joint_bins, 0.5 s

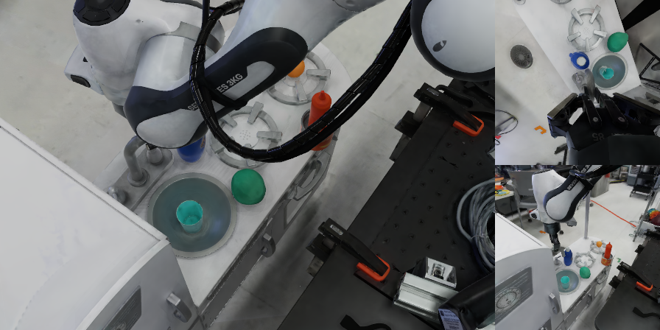R joints -4 71 21 -74 -32 138 -35, 689 153 159, -2 -2 -100, -89 45 1, 20. Camera 277 413 1077, 25 -31 -92, -78 -62 0

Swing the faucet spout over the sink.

138 121 117 118 143 135 193 0
